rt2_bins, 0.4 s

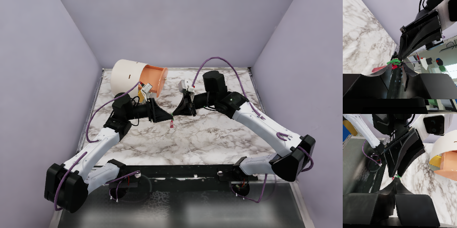R 209 21 298, -10 95 -28, 99 10 -2, 2. L 207 51 279, 20 -98 -4, -57 -15 81, 31. Camera -113 44 852, 49 -1 -87, -1 -100 0

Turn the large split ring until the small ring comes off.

0 128 128 128 128 128 128 255 128 129 128 127 128 128 95
